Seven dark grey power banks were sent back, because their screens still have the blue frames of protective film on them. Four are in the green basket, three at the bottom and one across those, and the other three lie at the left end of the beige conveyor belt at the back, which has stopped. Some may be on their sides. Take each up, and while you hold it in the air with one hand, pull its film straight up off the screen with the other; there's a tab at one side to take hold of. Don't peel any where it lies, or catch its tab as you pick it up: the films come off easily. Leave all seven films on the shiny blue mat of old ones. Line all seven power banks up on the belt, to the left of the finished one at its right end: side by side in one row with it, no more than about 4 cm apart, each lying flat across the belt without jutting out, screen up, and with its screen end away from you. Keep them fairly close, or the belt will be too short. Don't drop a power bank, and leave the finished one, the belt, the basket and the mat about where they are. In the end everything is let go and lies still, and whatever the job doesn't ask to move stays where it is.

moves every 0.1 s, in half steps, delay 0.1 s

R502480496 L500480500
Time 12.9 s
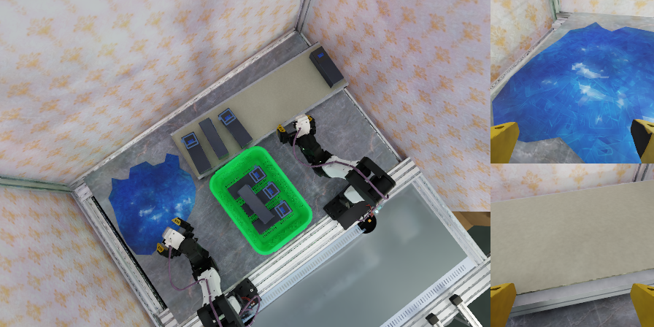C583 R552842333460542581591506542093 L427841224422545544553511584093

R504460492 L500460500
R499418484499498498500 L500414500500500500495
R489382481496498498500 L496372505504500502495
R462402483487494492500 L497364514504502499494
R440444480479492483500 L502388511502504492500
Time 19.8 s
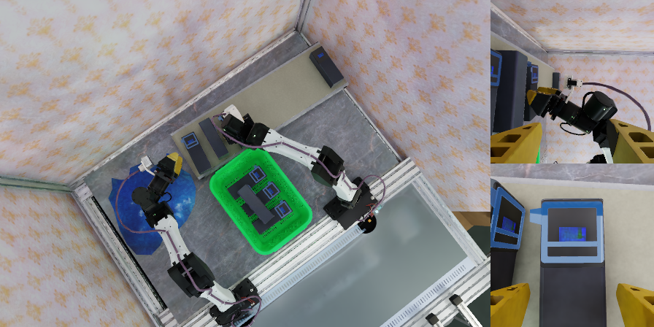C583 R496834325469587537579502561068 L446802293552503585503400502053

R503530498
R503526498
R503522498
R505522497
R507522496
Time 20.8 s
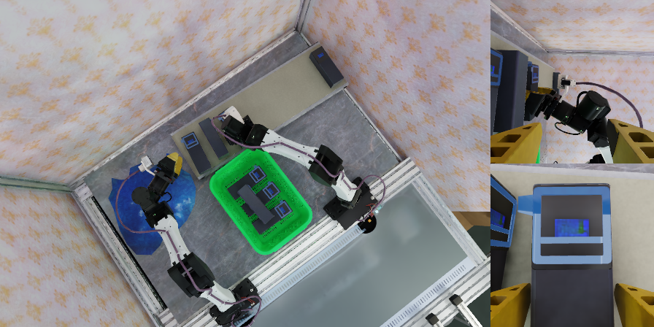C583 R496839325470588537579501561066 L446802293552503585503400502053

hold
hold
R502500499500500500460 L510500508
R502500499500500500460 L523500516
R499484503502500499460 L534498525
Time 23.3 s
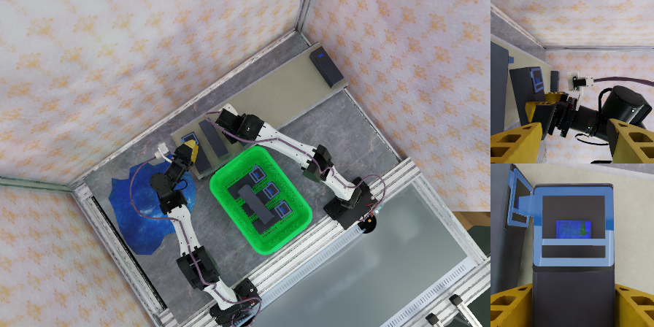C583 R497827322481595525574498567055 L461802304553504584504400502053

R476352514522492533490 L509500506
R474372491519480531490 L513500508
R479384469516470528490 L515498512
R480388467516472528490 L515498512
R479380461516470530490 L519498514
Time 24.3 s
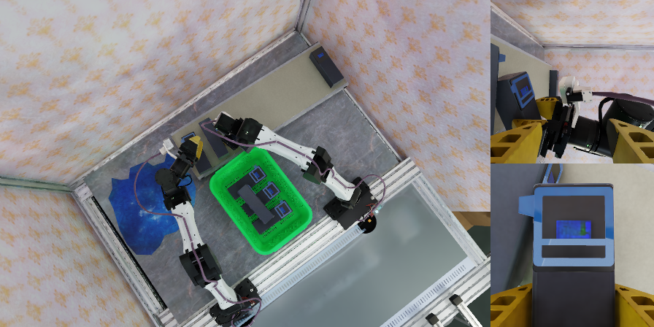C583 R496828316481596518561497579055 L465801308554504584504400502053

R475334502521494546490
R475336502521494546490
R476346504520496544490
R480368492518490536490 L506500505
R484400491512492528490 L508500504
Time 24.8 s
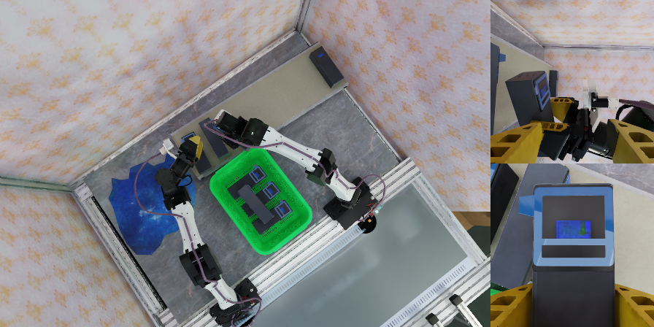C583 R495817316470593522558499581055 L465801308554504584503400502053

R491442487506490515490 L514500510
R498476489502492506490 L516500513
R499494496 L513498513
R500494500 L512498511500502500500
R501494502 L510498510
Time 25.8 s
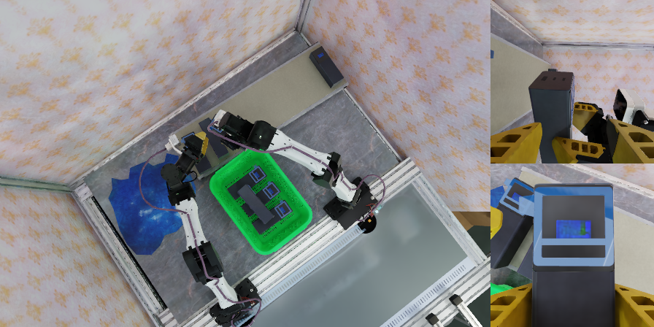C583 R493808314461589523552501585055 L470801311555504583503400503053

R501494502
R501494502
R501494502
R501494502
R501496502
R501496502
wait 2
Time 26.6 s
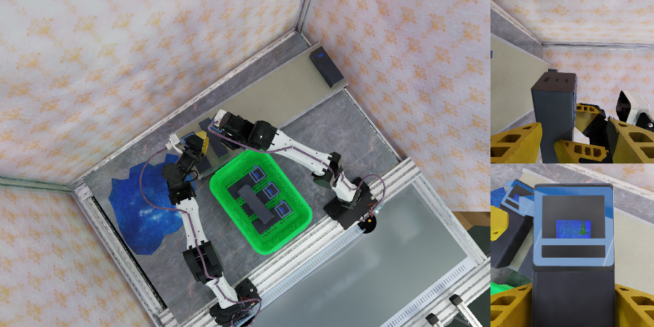C583 R493807314460589523552501585055 L470801312555504584503400503053

R499506503
R499508503
R499506503
R499504503
hold
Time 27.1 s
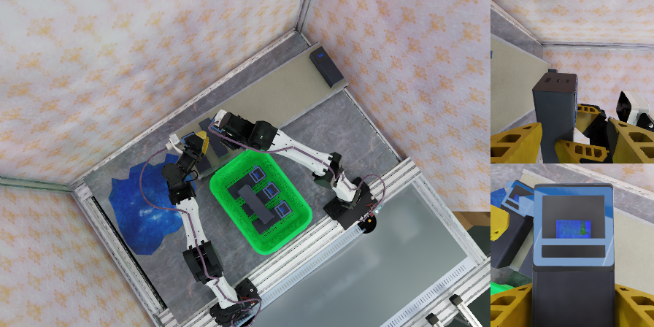C583 R493807314460589523553502585055 L470801312555504584503400503053

hold
L506500508
L513500515
L513500515
L517502515
L515502514
L511502517
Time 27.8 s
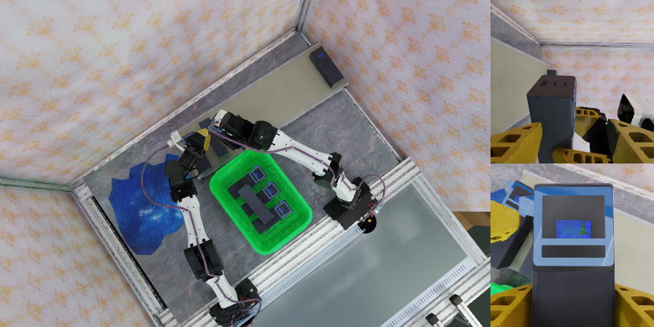C583 R493807314460588523553502585055 L472801315555503583503400502053

L511504517
L512504514
L512504514
L510504510
L506502505
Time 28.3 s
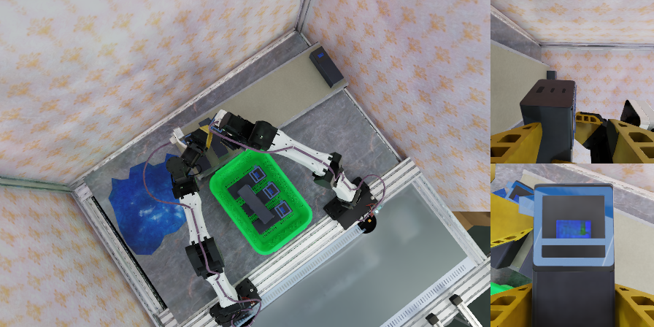C583 R493807314460588523553502585055 L474801317555504584503400502053

L504502502
L503504501
hold
hold
hold
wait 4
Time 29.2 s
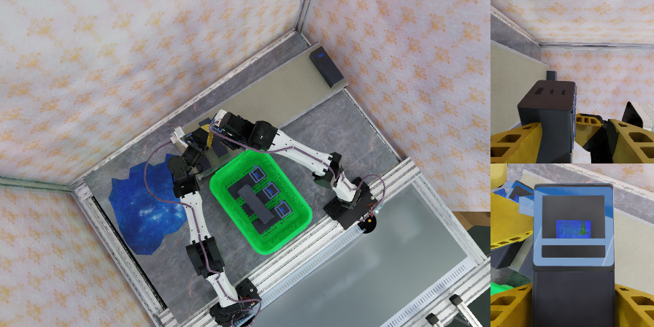C583 R493807314460588523553502585055 L474801318555504584503400502053

hold
L500502500500500500460
L500502500500500500460
L500502500500500500466
L500502500500500500486
hold
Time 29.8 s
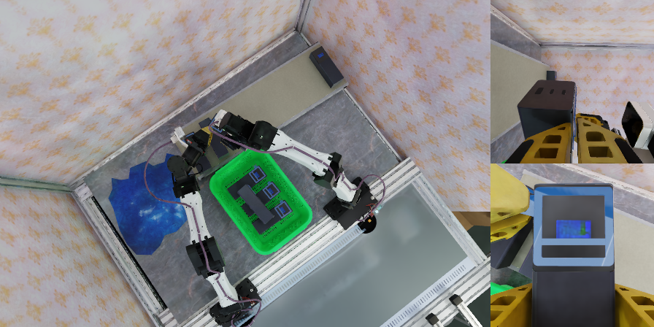C583 R493807314460588523553502585055 L474801318555504584503400502002

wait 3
L499490498
L500476500
L502460499
L501446497
L501438497
L502432496
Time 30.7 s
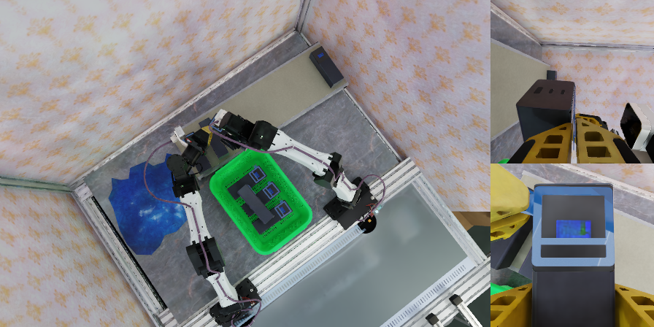C583 R493807314459588524553502585055 L474801318555505583502400505001

L501434494507500503500
R501502497 L501438494509500503500
R501502497 L503438493512500504500
R502502496 L503438493513500505500
R502502496 L503438493513500505500
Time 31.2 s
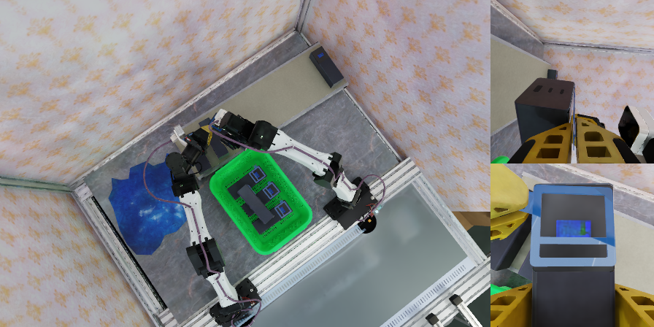C583 R493807314459588524553502585055 L474800318555507583501400509001

R501502497 L503438493513500505500
L503440493513500505500
R501502497 L503442493513500505500
R502504496 L503446493513500505500
R502504496 L503448493513500505500
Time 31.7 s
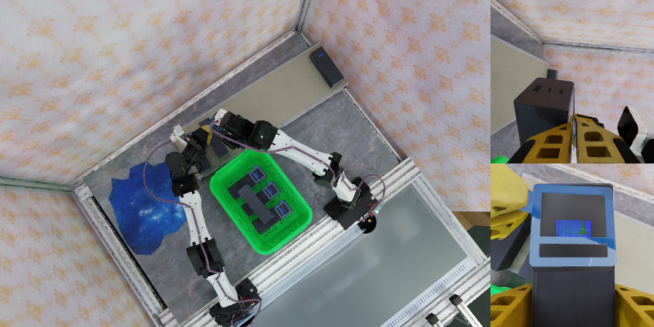C583 R492806315459588524553502585055 L474799319555508583500400509001

R502506496 L503450493513500505500
R502506496 L503452493513502505500
R502506496 L503456493512502504500
R501506497 L502486496505502504500
R499504498 L498542504492500498500
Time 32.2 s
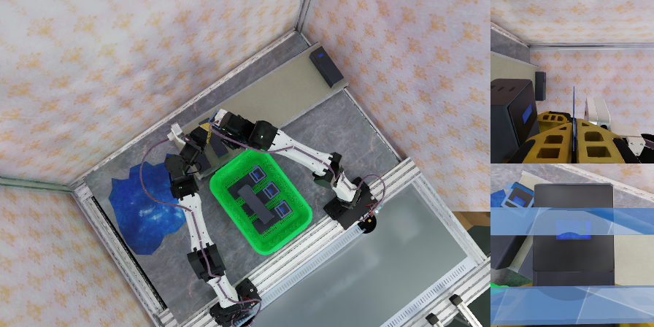C583 R493807314460588524553501585055 L475785317554501584505400498001

L497572509484502494500
L497570509484502494500
L497568509484502494500
L497566509484502494500
L496562508486500493500
L497550507487500495500
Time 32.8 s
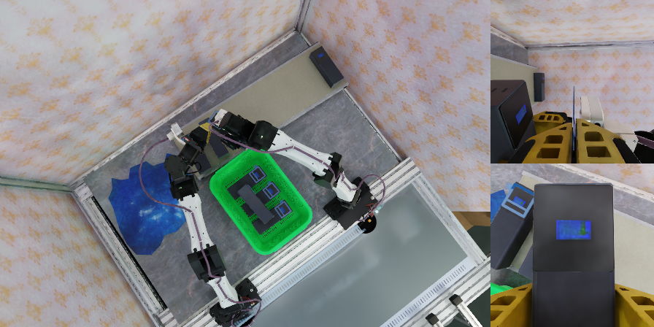C583 R493806314460588524553501585055 L474787317554501584505400498001

L499528503492500496500
hold
L499492498
L501492497
R512504511 L486492483
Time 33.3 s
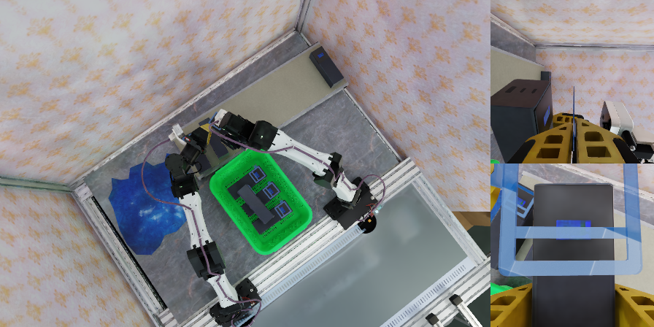C583 R493807314460588524553501585055 L474793318554504584503400503001

R525504522500504500490 L471492469
R543502538501506502490 L455490448
R555486549503508505490 L437468432507498503500
R564462563507510510490 L427440421513498505500
R570434571513512515490 L429418420518494512500
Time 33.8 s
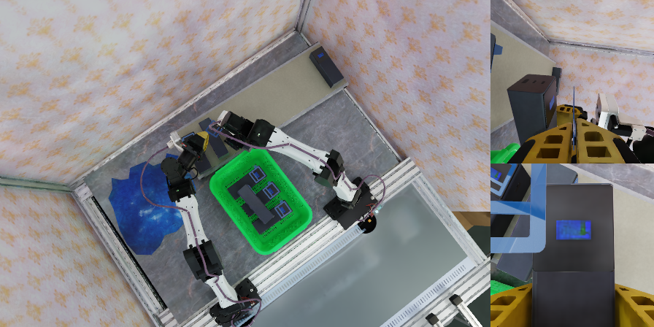C583 R498818316467593519555502583055 L468804312555510583498401513001

R570418571515510519490 L437414422519494514500
R570418564515508519490 L442428426516492516500
R551430543513502515490 L460440445513496515500
R553446542511502512490 L455460448507490514500
R555456542508502512490 L450476447500484514500
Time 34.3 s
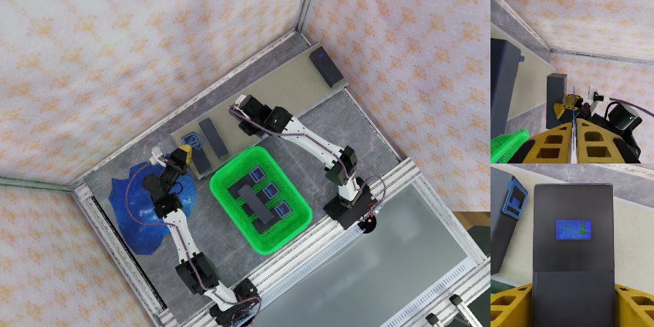C583 R511815329467591526563501577055 L455800301549510586499401512001

R564462548507504510490 L441486438495480513500
R552456537507502510490 L446476449497482514500
R556448547510504510490 L440478451496478515500
R558444550512504511490 L437484451494476516500
R565446550513504513490 L431494445488472515500
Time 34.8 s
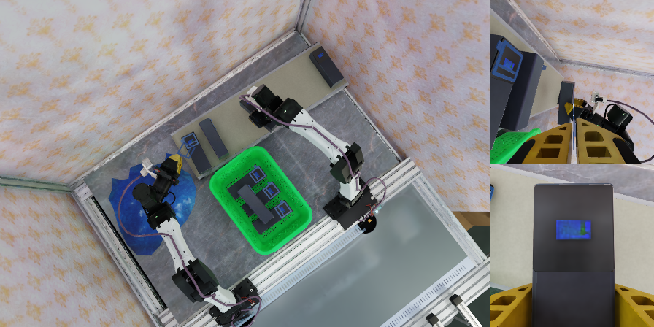C583 R520818337469592525567502574055 L445805293542517589499402519001

R555448538512502511490 L441488453493476514500
R557452541511502509490 L439490452491474516500
R555454542510502510490 L436492449491474516500
R561456548510502510490 L429496445488472515500
R549454537510500510490 L440486451491476516500
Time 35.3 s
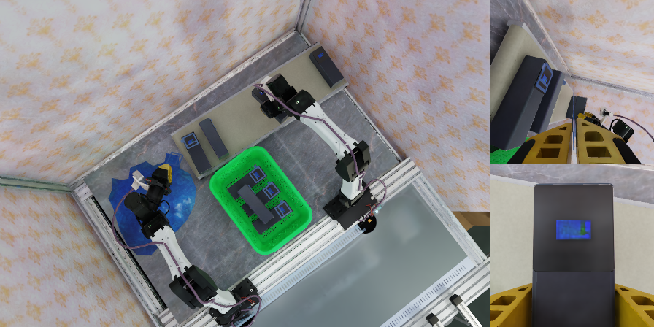C583 R531818346470591528571502570055 L434811285529527592497404529001

R554454541511502509490 L437486451490476517500
R555454542511502509490 L438490448490476517500
R560456546510502510490 L429494442487474516500
R548456535508500509490 L442488450490478517500
R551460540510502508490 L439490449488476515500
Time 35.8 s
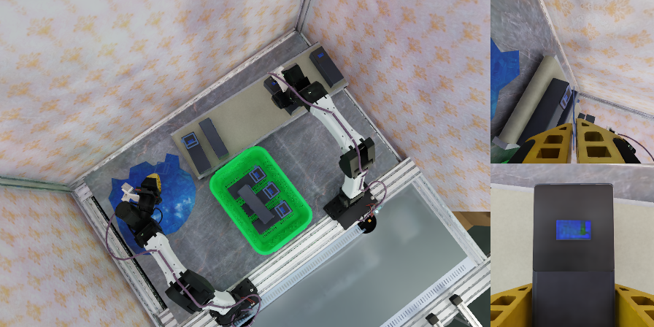C583 R542818355471591530576502565055 L422817277515536592495407538001

R551462543510502508490 L439492449487476516500
R557464548508502509490 L429498442484474516500
R543464541508500509490 L441490448488478515500
R547468548510502508490 L438496448488478515500
R547470555510502508490 L437504451487478516500
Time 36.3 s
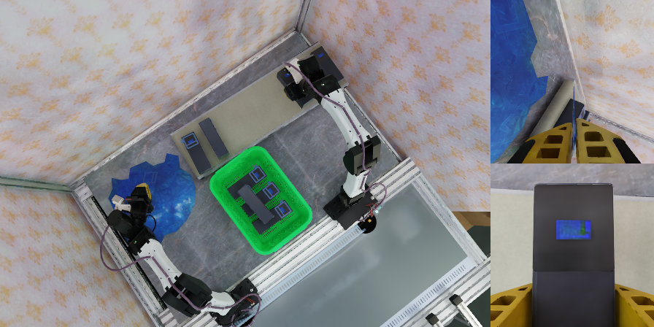C583 R555818362474591532580502560055 L410823268501546589491412546001

R550472563508502509490 L430514446484476516500
R535472556507500507490 L441510456487480513500
R535490556506500505490 L443528459488482511500
R535510549503498505490 L446546464488486511500
R540524548502498506490 L444566463487486509500
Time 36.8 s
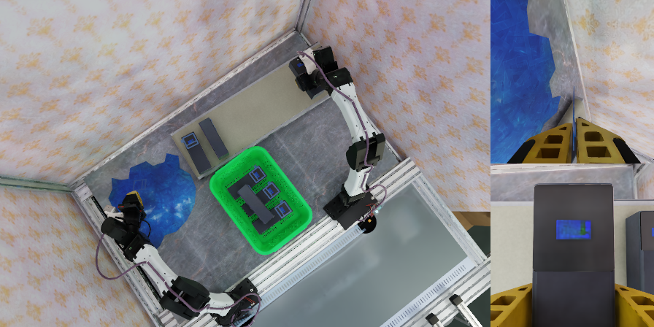C583 R564817370475590537583501556055 L401826261490551586490414550001

R528520544502498506490 L451564468488488508500
R518524536504496507490 L459560475492492510500
R506524527506496505490 L464548483496494512500
R496524519506494505490 L466540489499496513500
R495528513504494507490 L468536488499496513500
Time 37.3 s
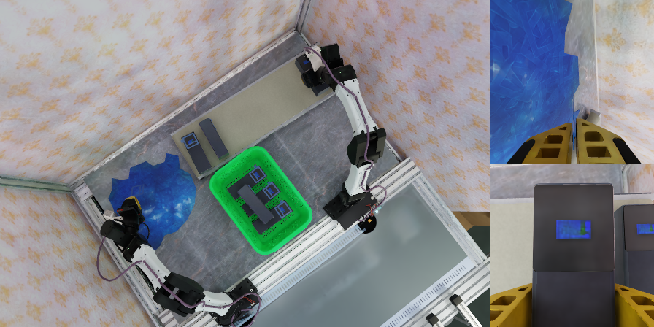C583 R570822375476590537585501553055 L396838257487556582486417554001

R497526509502494506490 L468530488501496512500
R495520511502494506490 L471524489501496512500
R493510512503492508490 L474514491501498512500
R492508513504492507490 L477512491501498512500
R493512512503492508490 L477514491501498512500
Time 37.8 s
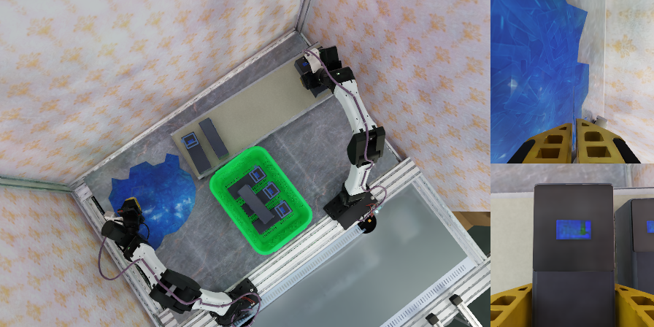C583 R570826375475590537584501554055 L394843257486556582486417554001

R496518508502494506490 L477518491500498510500
R495518506501494504490 L478522489500498510500
R495516506501494504490 L480520489498498508500
R496510508502494506490 L480510489500498510500
R495506511502494506490 L482504491500498510500
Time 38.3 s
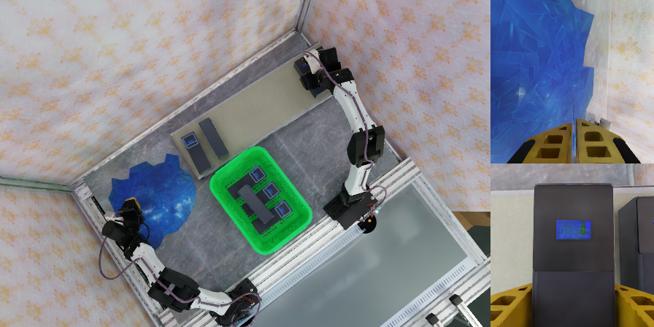C583 R570829375475590537584501554055 L394846257486556582486417554001

R496504508502494506490 L482502491500498510500
R496504508502494506490 L482502491500498510500
R496504508502494506490 L482502491500498510500
R496504508501496504490 L484504491500498507500
R499504506 L491504494
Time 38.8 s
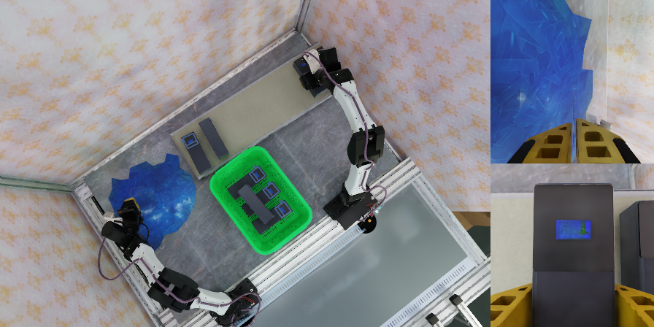C583 R569829376473589538583501555055 L392846256484555582488416554001

R499504503 L496504498
R501502502
hold
R500494500
R498494501
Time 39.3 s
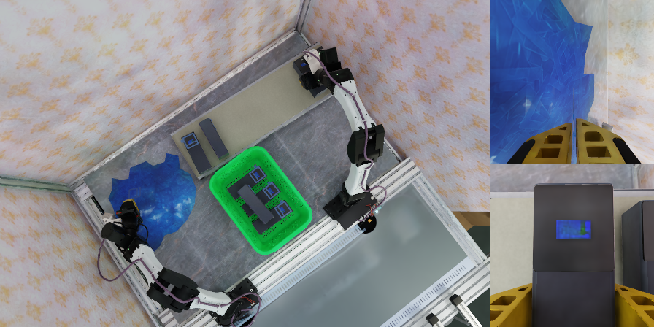C583 R569830376473589537583502556055 L391847255483555582490416554001

R498494501
R499508503
R501516504
R501524504
R502532503
R503532501
R504532499
R503530501
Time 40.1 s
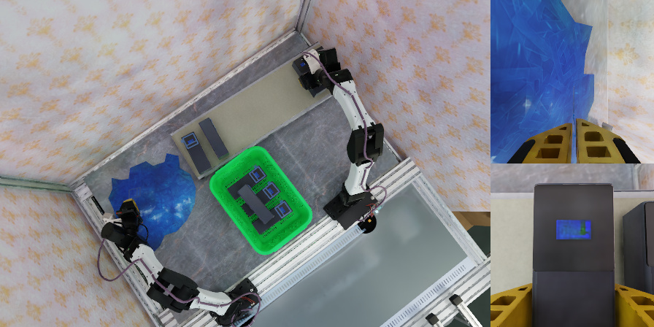C583 R569832377472588538583502556055 L391847255483555582490416554001

R503528501
R501528502
R503524501
R502520499
R502514499
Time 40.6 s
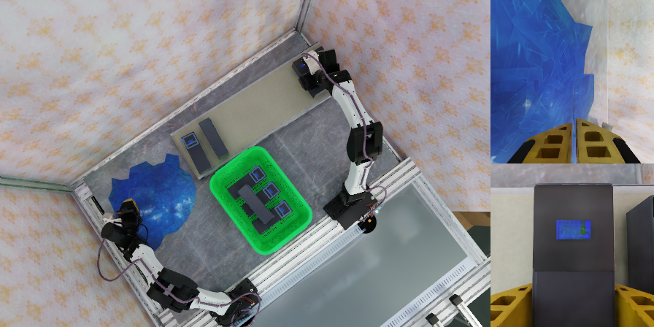C583 R569835377472588538583502556055 L391847255483555582490416554001

R501512497
R502512499
R501512497
R502512496
R502510496
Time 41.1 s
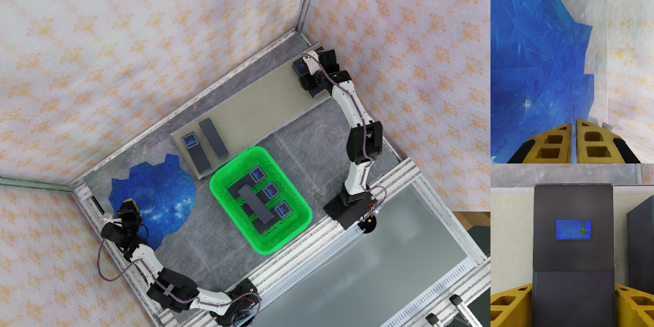C583 R569836377472588538583502556055 L391847255483555582490416554001

R502506496
hold
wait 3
R500502500
R500508500
R500506500500500500514 L500500500500500500518
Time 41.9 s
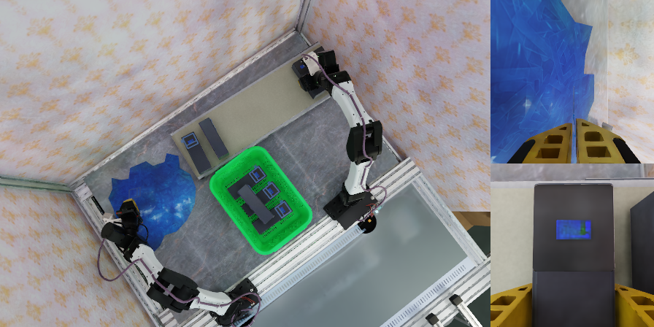C583 R569838377472589537583502556055 L391847255483555582490416554001

R500504500500500500509 L500500500500500500518
R500502500500500500508 L500500500500500500513
R510520476487502495500
R518544459476502490500
R522554451472504487500
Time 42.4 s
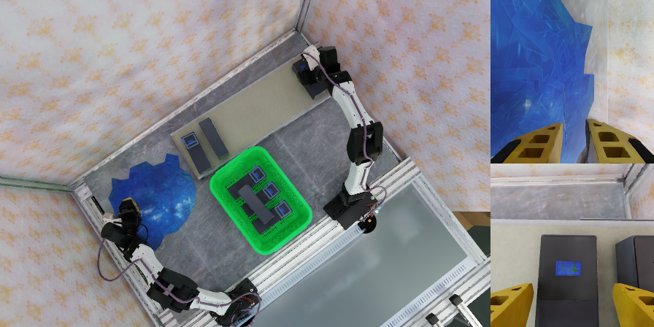C583 R567832384467581548582500557064 L391847255483555582490416554017

R522556451471504489500
R526534446471504489500 L503490491
R528512442471504489500 L505480479
R513476426474504491500 L510454464
R494438417482502491500 L512428451
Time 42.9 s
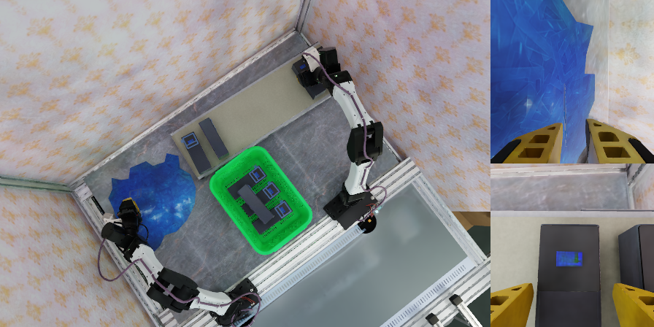C583 R568833381468584544582501557064 L392847255483556581489417554017

R465438413487502495500 L511398456
R442460411487504495500 L509372470506504508500
R425498408484504494500 L515372483506508508500
R449530421478506493500 L515398490504508507500
R460544420477510491500 L519400499508510504500
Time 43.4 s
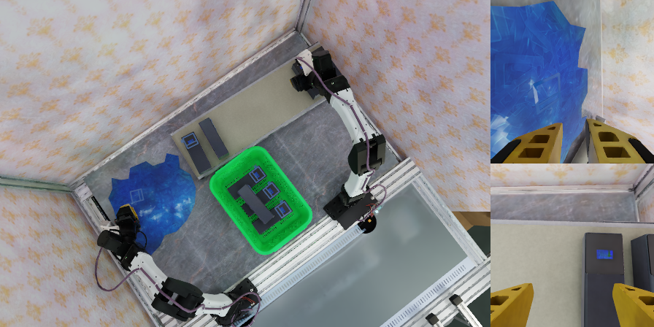C583 R557819372466582546581500559064 L392838249483557580486418555017

R463540424480512492500 L526398506511514505500
R452530419484512491500 L531386513514516507500
R457522430488508493500 L528388513516516509500
R455518434489510495500 L537394523518518509506
R457520437491512494500 L543402531520522508506
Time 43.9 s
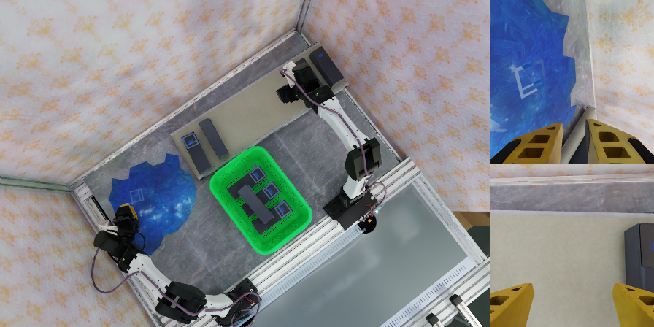C583 R545821361466584543581502559064 L395830250487555583487416553019

R452524433490512492500 L553408539522524507500
R460524438490510492500 L547412538520522508500
R460524438490510492500 L550410541523522509529
R461522439492512491500 L548406542526522509529
R452522433493512490500 L549404547531524510515
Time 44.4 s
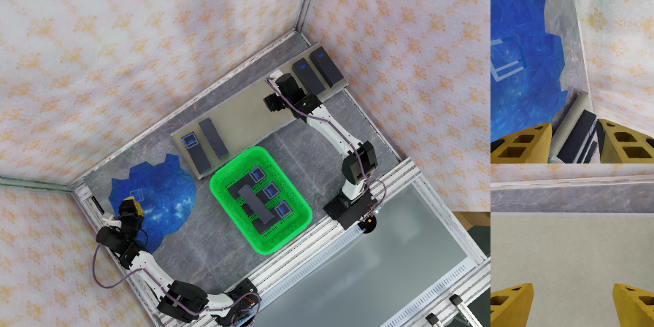C583 R533821353466583544582503558064 L402826255497550587489414549044

R461522442493510490500 L541408540527520511500
R461522447493510490500 L544410540528522510500
R461522449493512490500 L547414541528522510500
R450522447493512490500 L552414544530524509500
R458530449492510488500 L545422537526520509500
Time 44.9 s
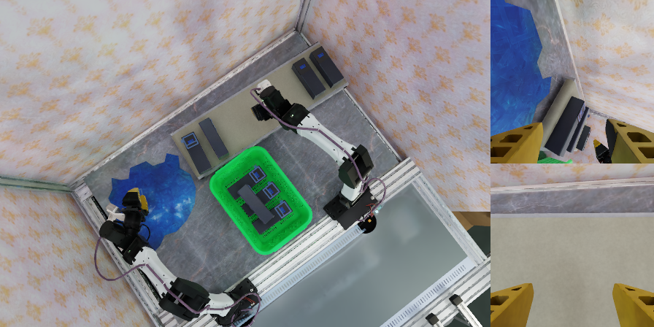C583 R521819344464581545582504557064 L408821263506540591494409541051

R461546449490512485500 L547426538524522508500
R464558447489514481500 L547430538526522506500
R453558442489512481500 L553432542528524505500
R468556446488510479500 L544438536523520506500
R471554447490510478500 L545446537522522504500
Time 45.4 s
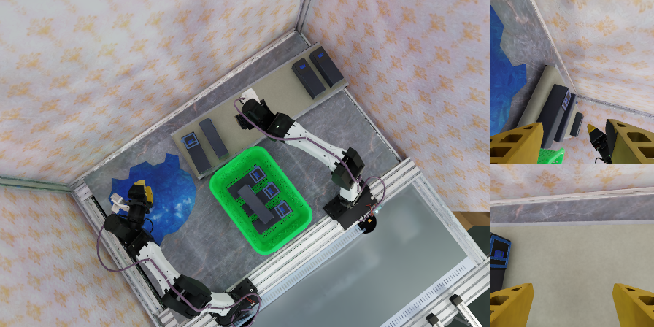C583 R505817334460579547582507557064 L416813271517529594499404529051

R471554450491512477500 L545450537524522503500
R459554443491512477500 L548452542526524502500
R471558447491510477500 L542458537521520503500
R475562445490510475500 L542458537521522503500
R477562448492512474500 L540454538522522504500
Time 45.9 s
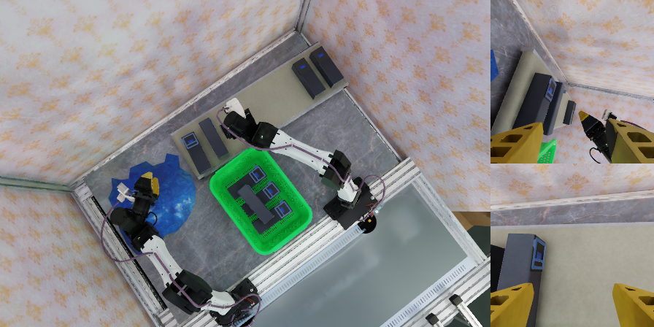C583 R493816326459578547582509557064 L423810277526521594500402521051

R465560444495512475500 L544452543525524505500
R477562448495510475500 L538454535522520504500
R488570450494510473500 L535454530519518504500
R497574461495510472500 L528456524518516505500
R496572466495512472500 L525456522518514505500
